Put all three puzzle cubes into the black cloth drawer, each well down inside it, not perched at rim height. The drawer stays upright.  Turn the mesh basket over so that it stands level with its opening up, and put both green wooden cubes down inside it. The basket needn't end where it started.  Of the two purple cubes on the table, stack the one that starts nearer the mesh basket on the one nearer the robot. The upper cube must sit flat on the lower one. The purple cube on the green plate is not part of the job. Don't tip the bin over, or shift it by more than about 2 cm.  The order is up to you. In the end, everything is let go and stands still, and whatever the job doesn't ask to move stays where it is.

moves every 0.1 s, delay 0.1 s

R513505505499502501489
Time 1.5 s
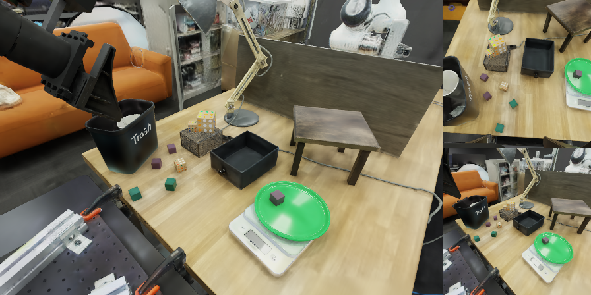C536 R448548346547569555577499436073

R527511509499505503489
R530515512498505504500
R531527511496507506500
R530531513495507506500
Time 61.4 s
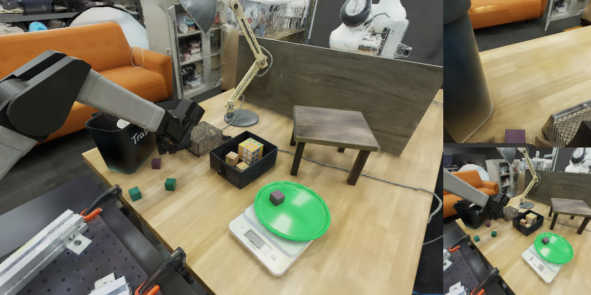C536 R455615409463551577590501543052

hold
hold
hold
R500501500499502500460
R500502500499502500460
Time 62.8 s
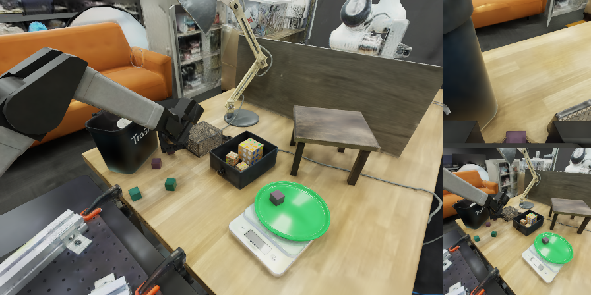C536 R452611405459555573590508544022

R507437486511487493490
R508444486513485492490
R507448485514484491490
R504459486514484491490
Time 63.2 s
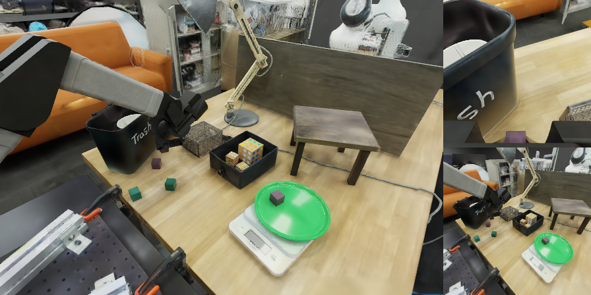C536 R450605396449555566583513554022

R504466489515484490490
R505472492515486490490
R509472499514490490490
R507476502513492491490
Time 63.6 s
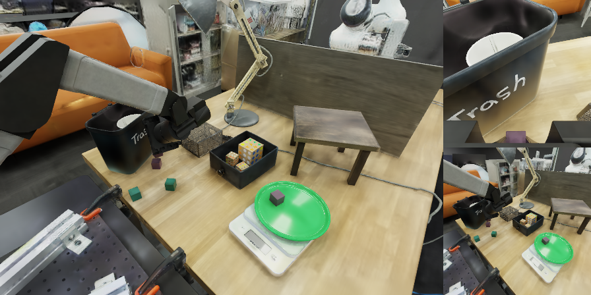C536 R448604391442554561577509564022

R504479502511494493490
R502481501510495495490
R499482500508495496490
R497484498507496497490
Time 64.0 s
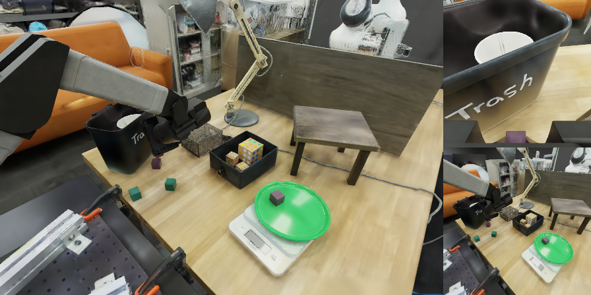C536 R448604391441554561573504568022

R496486497507496497490
R495487496506496498490
R496485497506496498490
R499483499506497498490
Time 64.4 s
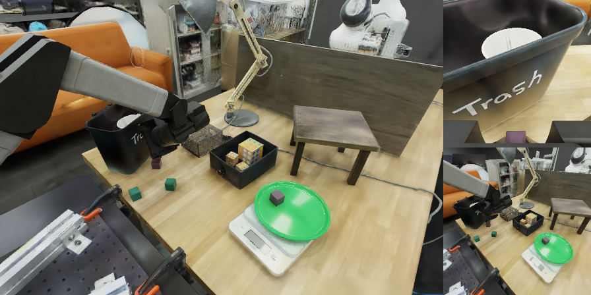C536 R447606389440554559572503570022

R500483500506498498490
R501482501506499498490
R501483501506499499490
R500483500505499499490
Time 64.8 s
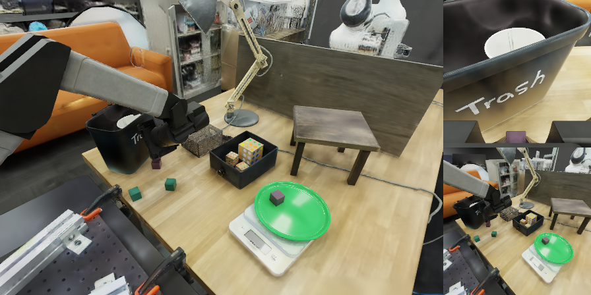C536 R447606389440554559571502570022

R500483500505499499490
R500483500505499499490
R501485501504500499490
R501488502503500499490
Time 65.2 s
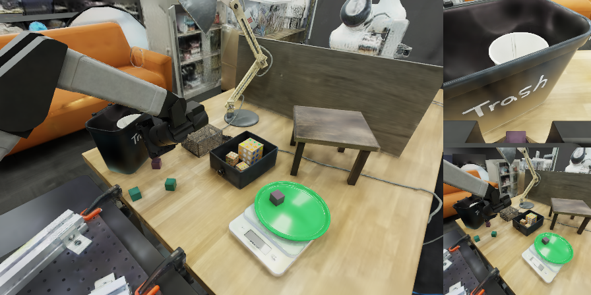C536 R446602389439552560570499571022

R501495501
hold
R501503499
R501503499
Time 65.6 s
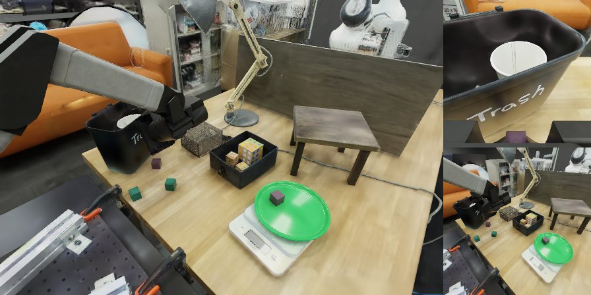C536 R446601390439551561570498572022

R500503499
R501503499
R501503499
R501502500
R501502500
R501502500
R501502500
R501502500
R501502500
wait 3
R501507500
R501512500
R501515500
R499517498
R498520496497500503490
R497523495496500503490
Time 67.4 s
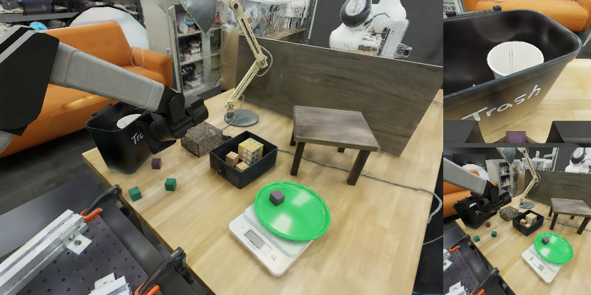C536 R447601391440551562570495571022

R497524496496500503490
R497521497497500503490
R498518497497500502490
R498515498498500502490
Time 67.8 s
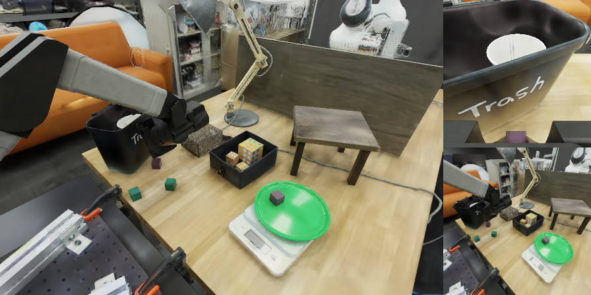C536 R446605390439551561570498571022

R498514498
R498513498
R498513497
R497513497498500502490
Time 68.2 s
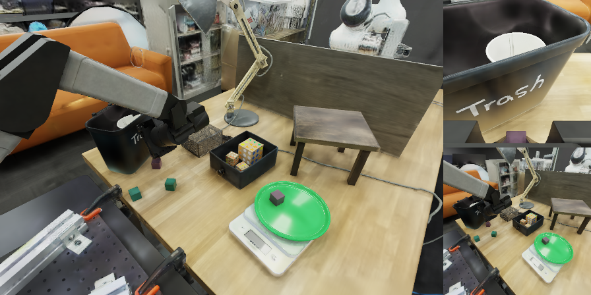C536 R447605390439551561570498571022

R497513497498500502490
R497511497498500502490
R498508497
R499504498
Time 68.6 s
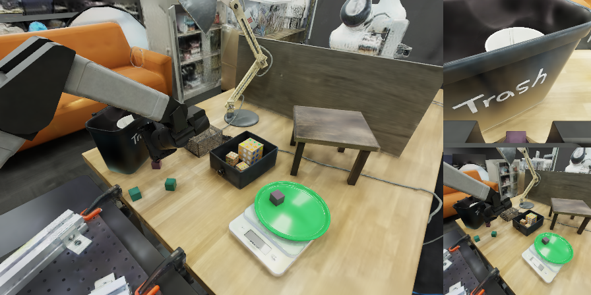C536 R446608390439551560570500571022

R499501499
hold
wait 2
R500500500500500500539
R499500500500500500539
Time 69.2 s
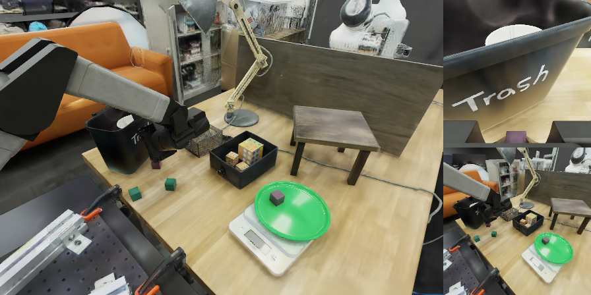C536 R446608389439551560570500571036

R499499500500500500535
R500499501500500500513
R501498501
R501498502
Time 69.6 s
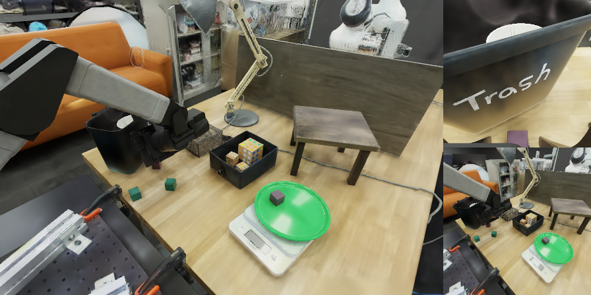C536 R446609389438551560570501571060

R501498502
R501498502
R501498502
R505479499502500497500
R510461497504501495500
R515452500505507495500
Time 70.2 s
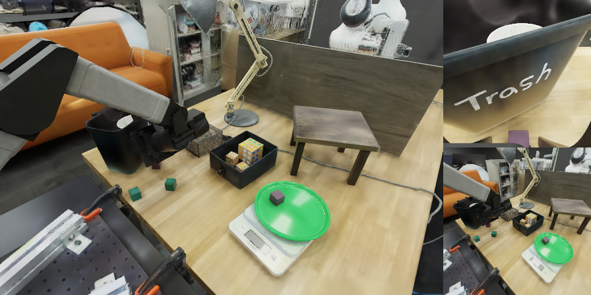C536 R446608388438551560571502571060

R521443505507513494500
R521441508503519497500
R516448506497523504500
R513456506494525509500
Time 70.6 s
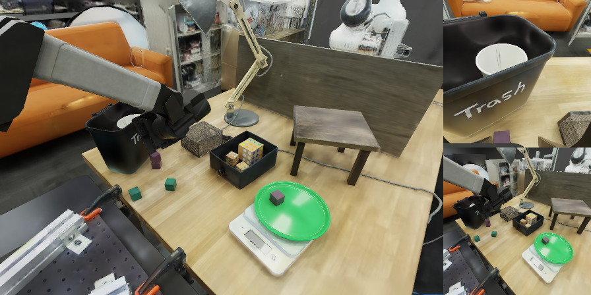C536 R454592393453549573581492558060

R511460506493527512500
R511456511494527512500
R511449515495527511500
R514450517496527510460
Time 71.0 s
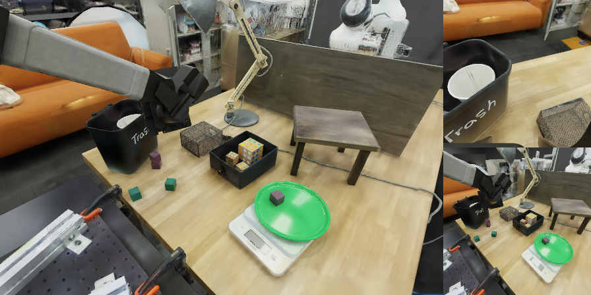C536 R460585397468550581593504535052

R515450522497526509460
R521458526497527508469
R526468528497527508491
R530482529497528508506
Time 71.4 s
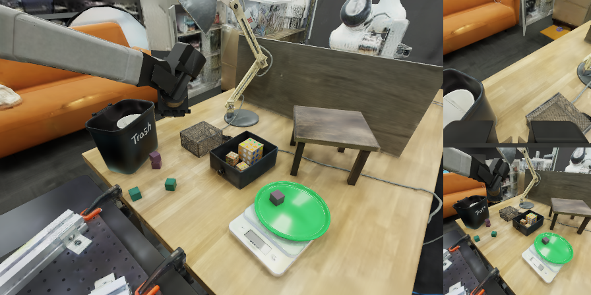C536 R465575403482551584598511514015

R532500528496528509500
R529518525494528510500
R527525524495528510500
R526525523496528508500
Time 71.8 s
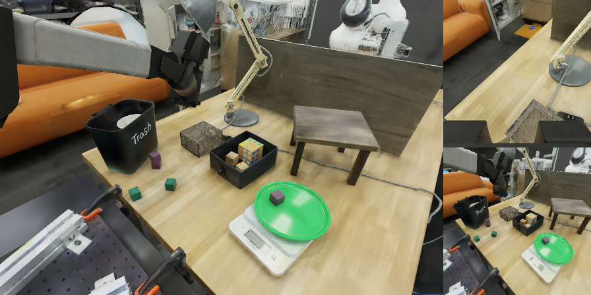C536 R475579411500554584598518488014

R525522523497528507500
R524523522497529506500
R524524521498529505500
R516530514498525505500
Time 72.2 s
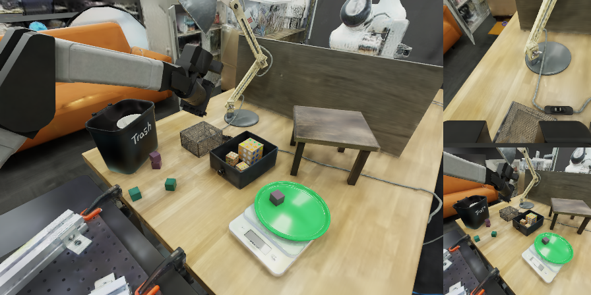C536 R483588417519558579589523462014

R510536508498522505500
R505536503498518505500
R501530500498512504500
R497527498497507503500
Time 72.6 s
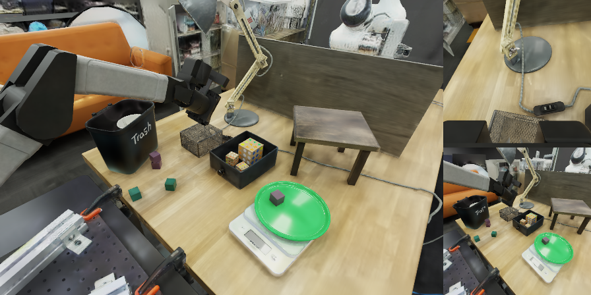C536 R487597419531559575581525447014

R492534493494504504500
R487542489491503506500
R483551483488502508500
R480556479485501509500
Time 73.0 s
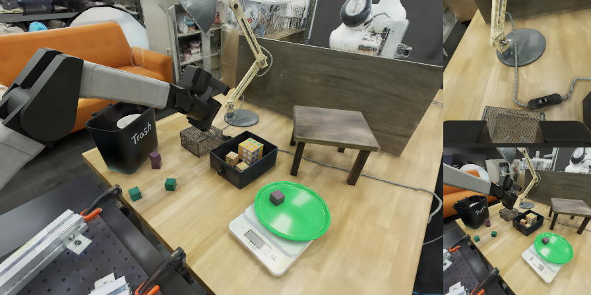C536 R486601417532562572579525444014

R480554480486501509500
R469540488489500508500
R456527495492499507500
R447529495492499507500
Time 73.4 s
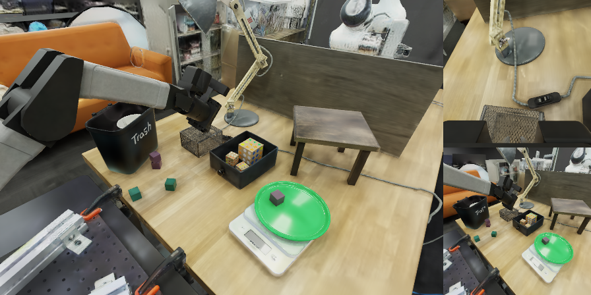C536 R485601417533562571578524443014

R441531496492499508500
R441532497492499508500
R442532496492499508500
R453533494492499508500
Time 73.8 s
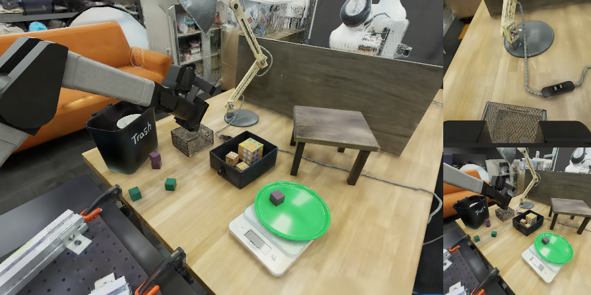C536 R475601418533563570578523442014

R463533492492498508500
R484515496497500504500
R500498501502501501500
R499481504504501500500
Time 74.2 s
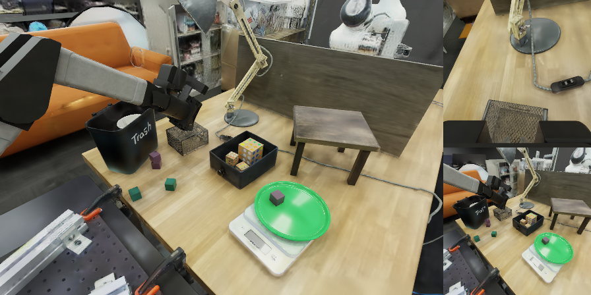C536 R472601419533563570578523442014

R499465508506500499500
R499467498504500500500
R500469491503499500500
R499470487503499500500
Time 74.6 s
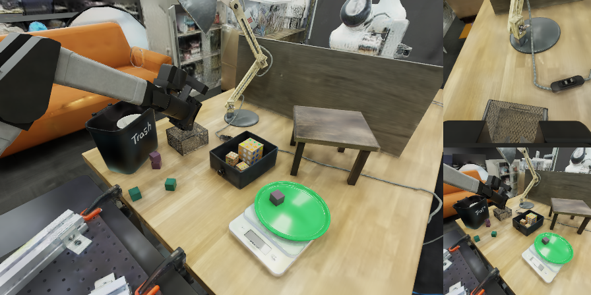C536 R471601419533563570578524442014

R499472485502498500500
R501475485
R502478489
R502481492
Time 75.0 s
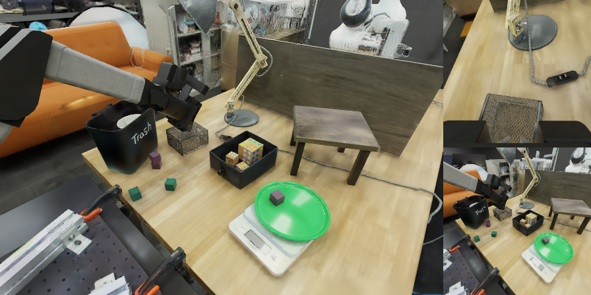C536 R472600414531565569577525442014

R503482495503499499500
R504481496503499498500
R505482496503499498500
R504482497503499498500
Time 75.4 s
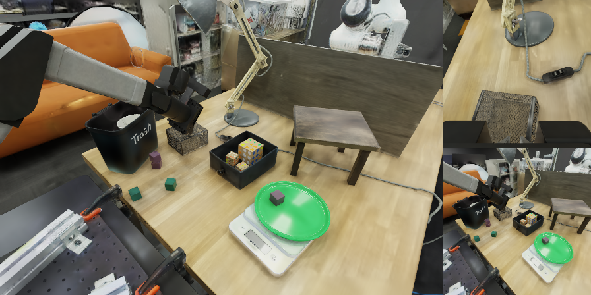C536 R473601413531565569577525441014

R501482498503499498500
R500482499503498498500
R499482499503498498500
R499482499503498498500
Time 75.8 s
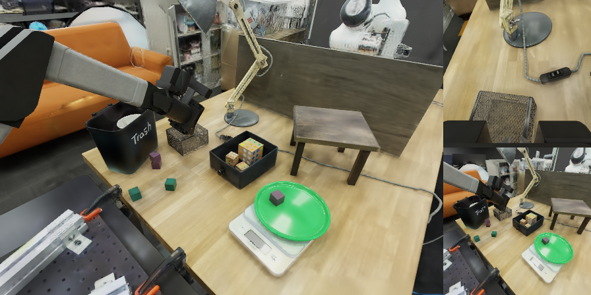C536 R473601412531565569577526442014

R500482499503499498500
R501481500503499498500
R501483501502499498500
R501488501
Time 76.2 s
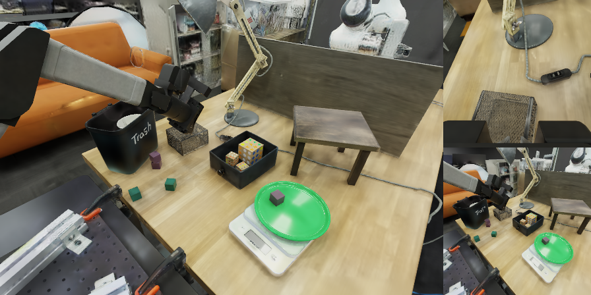C536 R473597412531563571578526443014

R500496500
R500502500
R500504499
R500504500
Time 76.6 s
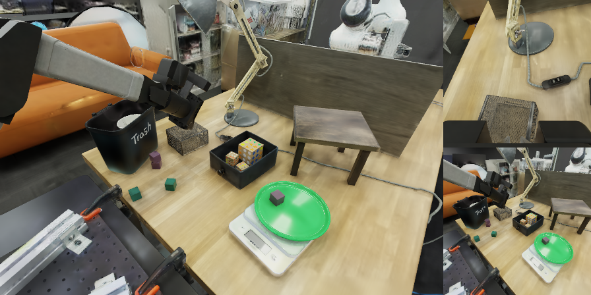C536 R473596412531562572579525444014

R500504500
R500503500
R500502500
R500502501
R501502501
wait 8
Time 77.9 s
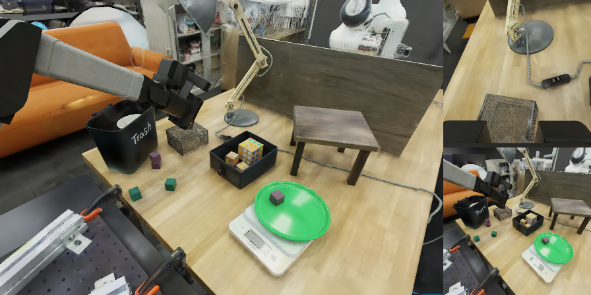C536 R473595413531562572579525444014

R500503500
R500504499
R500504499
R504505503501501499500
R508506508502501499500
R509509509502501498500
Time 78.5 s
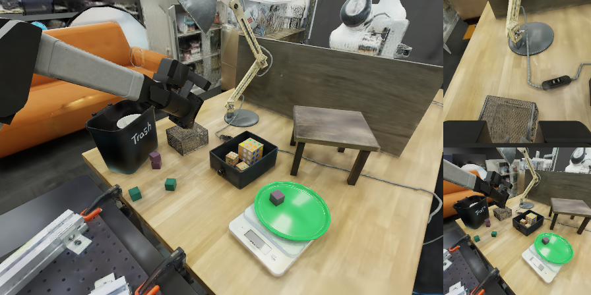C536 R474596414532562572579525444014

R509510507502501498500
R505516501
R502521497
R498524492498501502500
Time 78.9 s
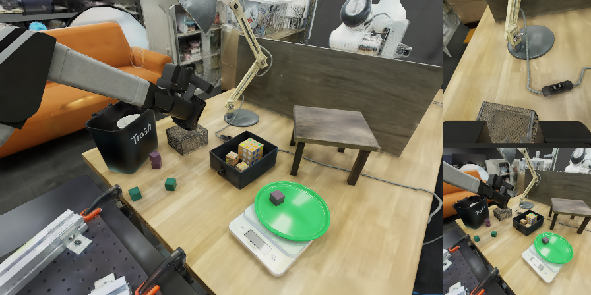C536 R477597417534557575579525445014

R493531485493501504500
R492540478489502506500
R492547473487504506500
R493549470486504506500
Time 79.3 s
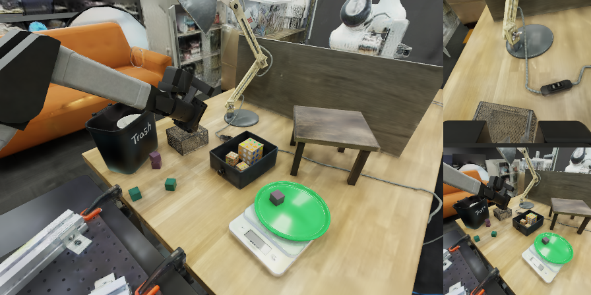C536 R476601415533561572578525443014

R492552467485504506500
R495550464485504506500
R498548461485504506500
R499546459486503507500
R499545458487502507500
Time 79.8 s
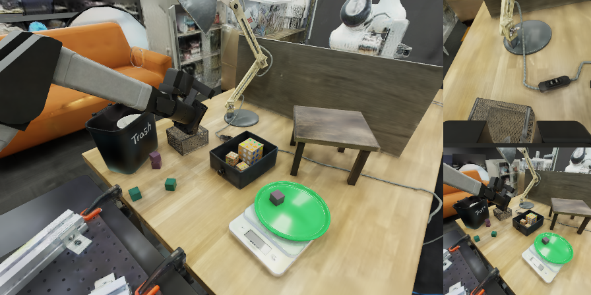C536 R478601413533562572578525443013

R498545457487502507500
R495545459487501507500
R492544461487500507500
R492544461487500506500
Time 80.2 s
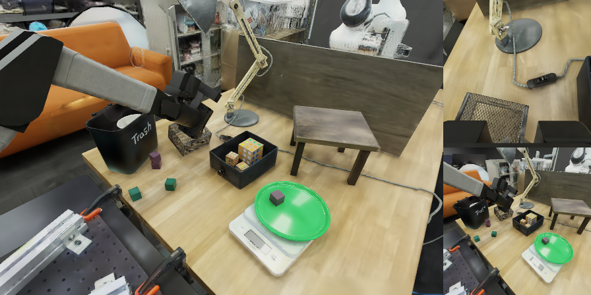C536 R481602408532562571577527442014

R494543463489500505500
R494542466490500505500
R493541474492498504500
R495536482496498503500
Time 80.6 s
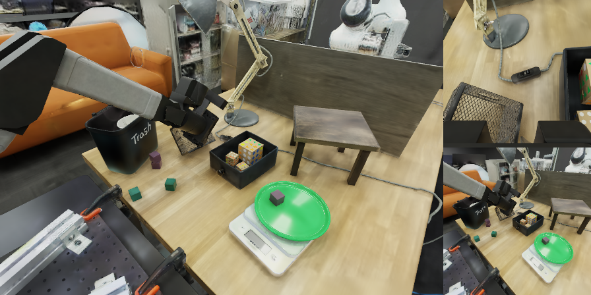C536 R485608400533566567575525439014

R501515499503497498500
R506497510509496494500
R502496507507496496500
R496505499502497500500
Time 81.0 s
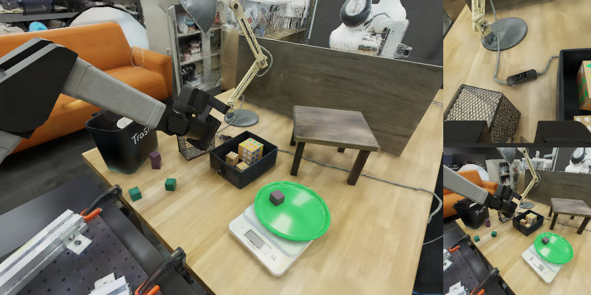C536 R488606404536557574578525443014

R493512495499498502500
R493512495
R493512494
R493513494498499502500
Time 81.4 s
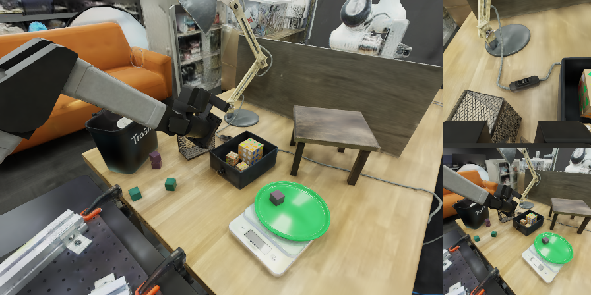C536 R487606404535557574579525444014

R493512494498499502500
R496507496
R498504498
hold
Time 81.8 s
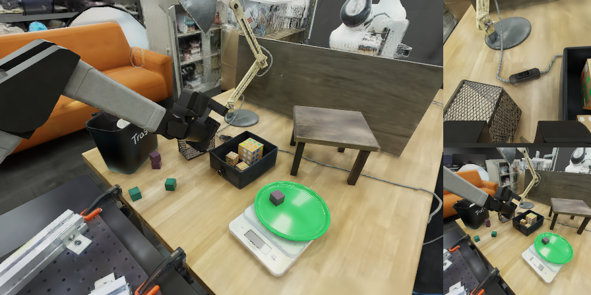C536 R486609403533559574579526444014

hold
R503488495499502499500
R507474491498504498500
R502460482494506498500
R498443476492508496500
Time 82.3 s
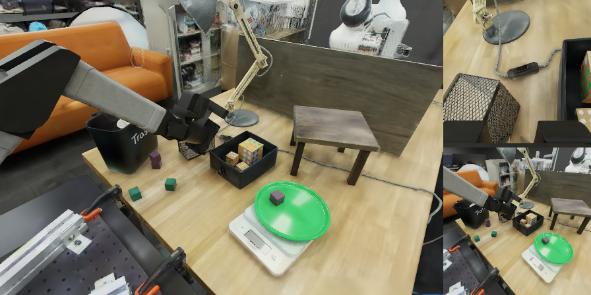C536 R484612399531565569577526442014

R493420477492508493500
R499424490498506491500
R495425489497506491500
R485443503493507494500
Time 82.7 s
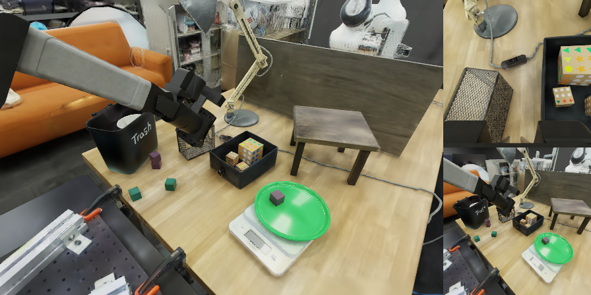C536 R482596391535571560573519435014

R480451518491509496500
R490455538496508493540
R501464544500508492540
R505486533498509494540
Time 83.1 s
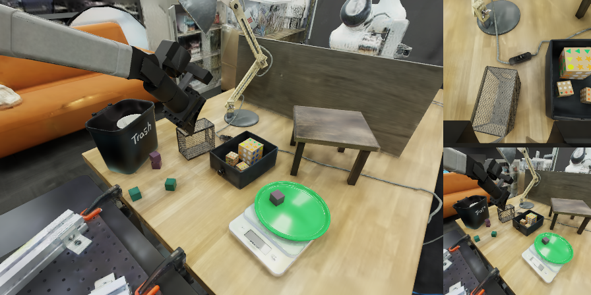C536 R475585399539577551572510431056

R505501520496509497524
R504502516496508498511
R503492518499506497500
R502484520501505496500
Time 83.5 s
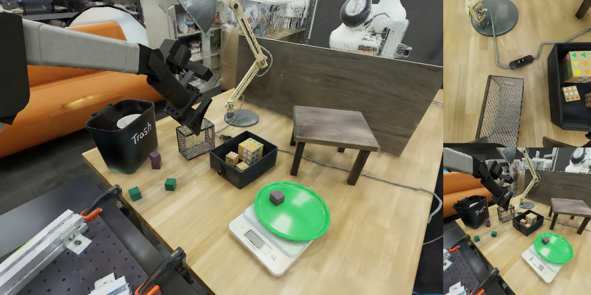C536 R476591401541581542568504427072

R501483520502504496500
R500485519502504496500
R500489517501504497500
R499491515500504498500
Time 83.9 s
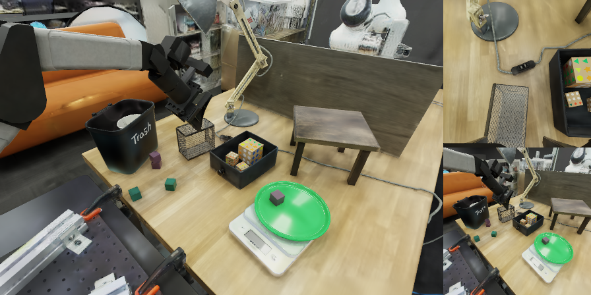C536 R476590404542581541567503426072

R500490513502503497500
R500488511503503497500
R499486509503502497500
R499487509503502497500
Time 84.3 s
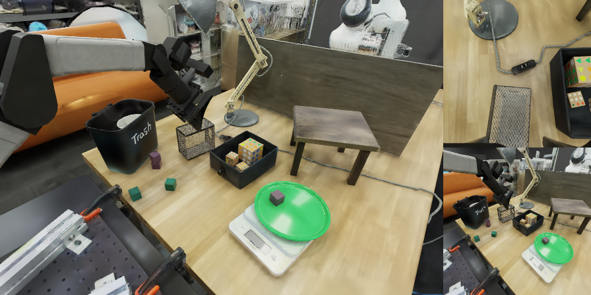C536 R476591405542582539566502425072

R499486509503502497500
R499486509503502497500
R499488508503502498500
R499493505
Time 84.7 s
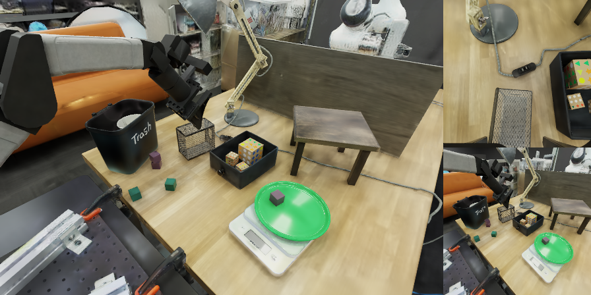C536 R476588408545579541565502424072

R500497501
hold
hold
hold
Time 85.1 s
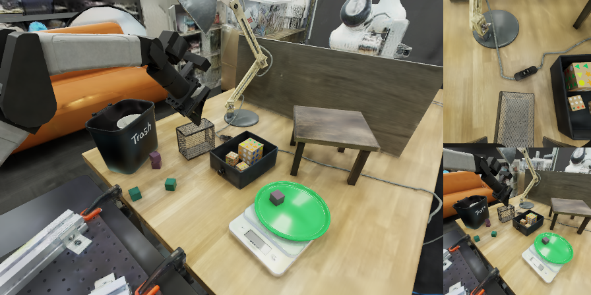C536 R476587408545579541565502424072

hold
R497501499
R494501498500502500500
R492502497500504501500
R489502496500504501500
R487499495500504501500
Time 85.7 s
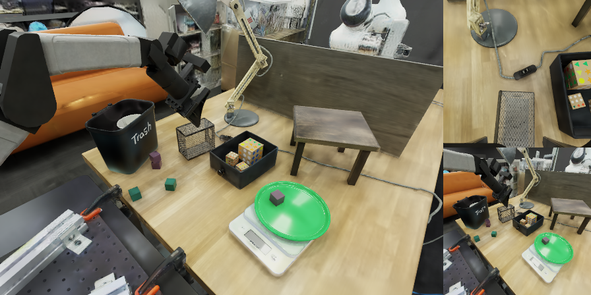C536 R475590408546580538562502422072

R490495495500503500500
R494487497502502499500
R497483498503502498500
R498483497502501498500
